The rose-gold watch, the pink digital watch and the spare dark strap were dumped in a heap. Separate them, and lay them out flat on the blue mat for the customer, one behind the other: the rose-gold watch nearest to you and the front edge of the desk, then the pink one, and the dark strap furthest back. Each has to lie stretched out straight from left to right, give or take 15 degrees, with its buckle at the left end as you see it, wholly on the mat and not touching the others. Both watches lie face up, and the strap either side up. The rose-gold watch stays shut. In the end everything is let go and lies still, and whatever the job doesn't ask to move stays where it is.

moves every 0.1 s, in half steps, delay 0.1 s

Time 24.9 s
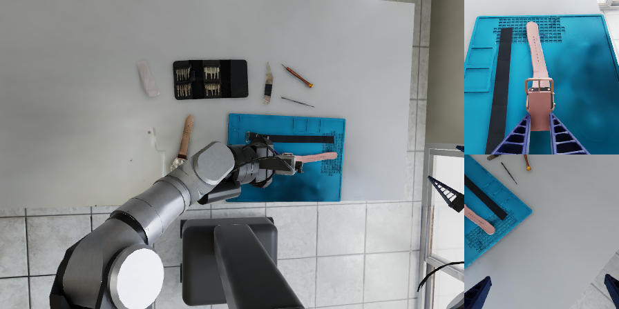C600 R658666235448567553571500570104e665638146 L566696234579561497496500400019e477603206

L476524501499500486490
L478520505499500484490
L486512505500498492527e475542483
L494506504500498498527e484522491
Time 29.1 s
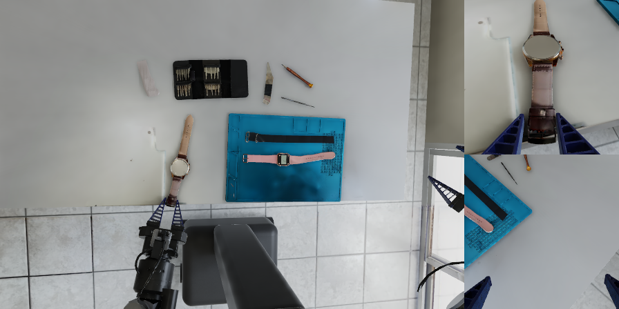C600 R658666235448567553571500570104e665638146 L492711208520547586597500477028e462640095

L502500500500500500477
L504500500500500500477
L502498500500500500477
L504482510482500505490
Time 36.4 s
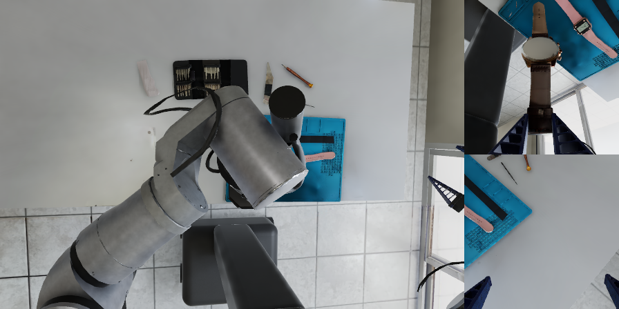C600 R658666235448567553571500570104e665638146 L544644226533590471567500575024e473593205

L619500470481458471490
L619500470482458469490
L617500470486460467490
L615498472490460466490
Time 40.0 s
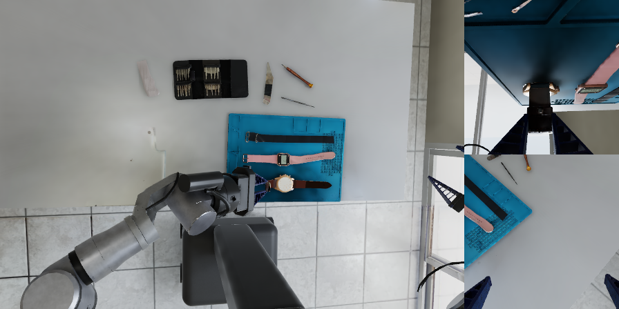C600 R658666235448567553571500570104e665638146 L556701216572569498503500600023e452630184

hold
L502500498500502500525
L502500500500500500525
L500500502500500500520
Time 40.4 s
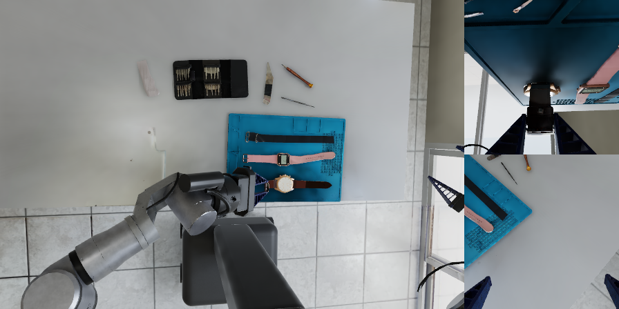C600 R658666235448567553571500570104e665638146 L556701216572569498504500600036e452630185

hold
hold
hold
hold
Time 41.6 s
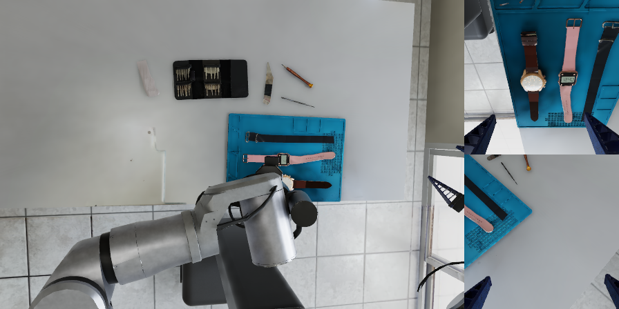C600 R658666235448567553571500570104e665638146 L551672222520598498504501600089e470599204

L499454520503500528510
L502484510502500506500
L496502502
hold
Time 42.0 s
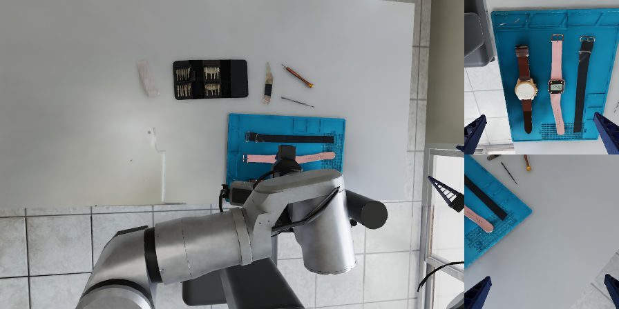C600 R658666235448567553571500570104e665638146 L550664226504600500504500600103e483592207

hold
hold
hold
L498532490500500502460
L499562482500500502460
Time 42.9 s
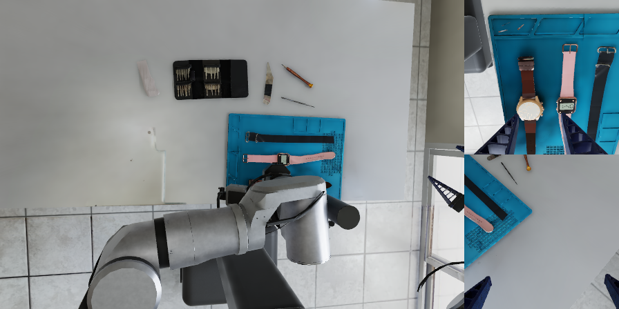C600 R658666235448567553571500570104e665638146 L550683221502600501503499600034e483602208

L497596472500502504481e506568496
L497586478498500502494e506568494
L497572488
L496560496
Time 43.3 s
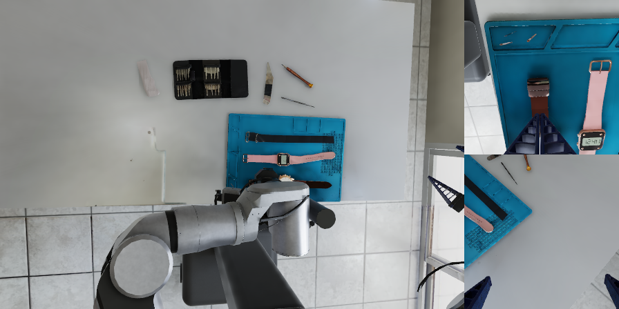C600 R658666235448567553571500570104e665638146 L550702216500600501504499600003e485613207

L492540500
L490524500
L488510503
L482506501
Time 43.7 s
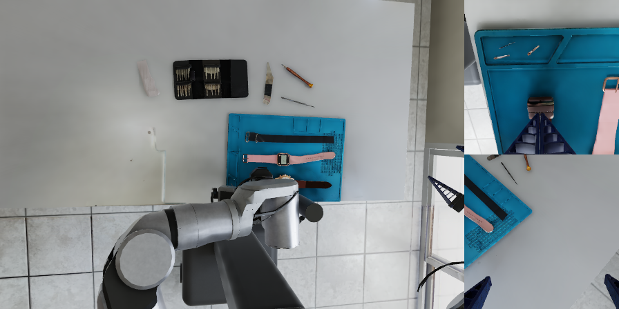C600 R658666235448567553571500570104e665638146 L548709216500600500503500600003e484618206

L482504501
L484504499
L486504499
L486504499
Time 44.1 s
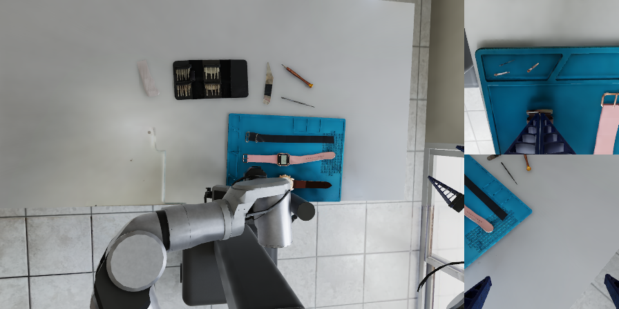C600 R658666235448567553571500570104e665638146 L545710216500600500503500600003e482618206

L492504500
L498502500
hold
hold
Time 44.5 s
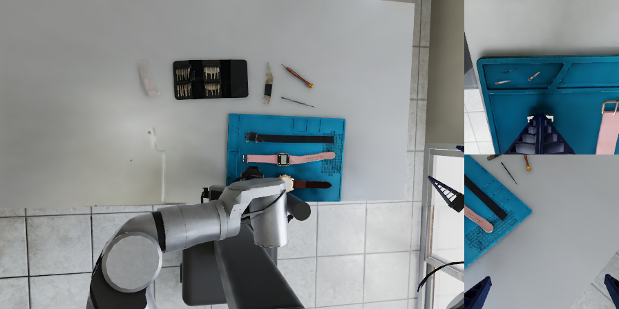C600 R658666235448567553571500570104e665638146 L543711216500600500503500600003e480617205

hold
L498472500
L496446500
L505414514502502498520
L511398519502502496520
L519390529502502496540
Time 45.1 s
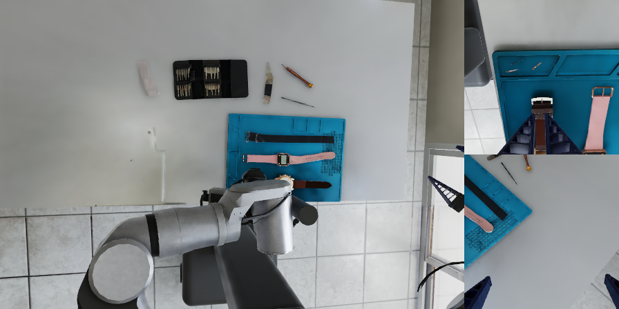C600 R658666235448567553571500570104e665638146 L543699217500600499503501600016e479611206

L524390531502502496532e508462506
L526390535504500496540e512466505
L526392531502498496534
L523406529502500496540
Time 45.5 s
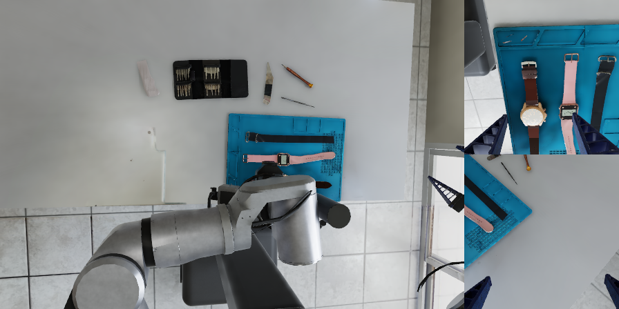C600 R658666235448567553571500570104e665638146 L547677222502600500504500600070e480603207

L519422525502500496526
L511458514502500498512
L506484506
hold
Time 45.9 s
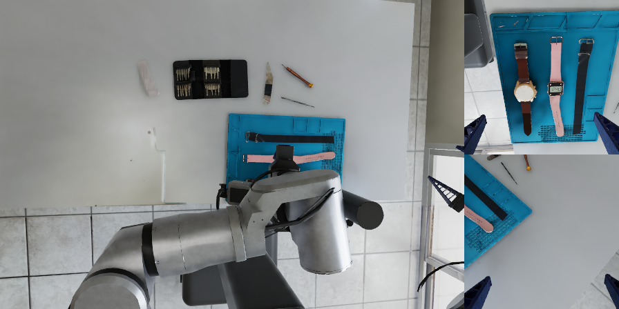C600 R658666235448567553571500570104e665638146 L550664226504600500504499600103e482597208

hold
hold
hold
hold
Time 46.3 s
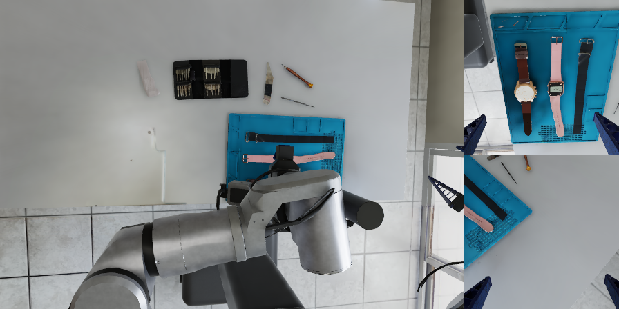C600 R658666235448567553571500570104e665638146 L550664226504600501504499600103e482597208

hold
hold
hold
hold
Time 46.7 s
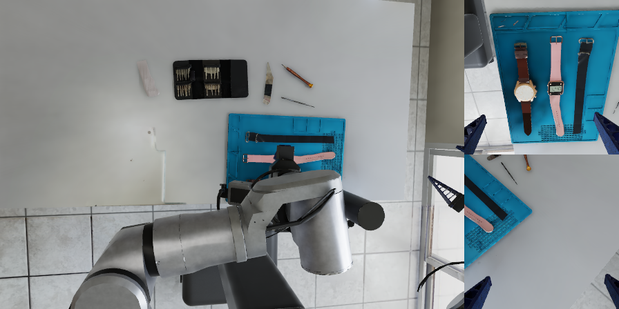C600 R658666235448567553571500570104e665638146 L550664226504600501504499600103e482597208

hold
hold
hold
hold
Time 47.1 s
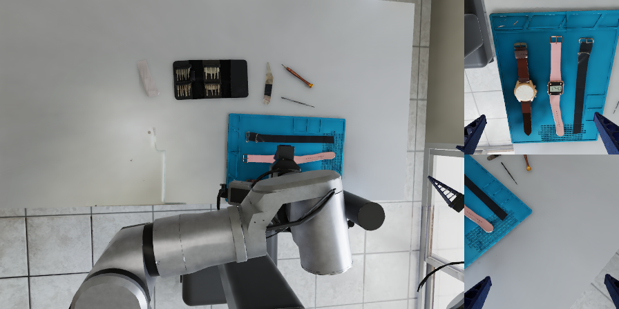C600 R658666235448567553571500570104e665638146 L550664226504600501504499600103e482597208

done
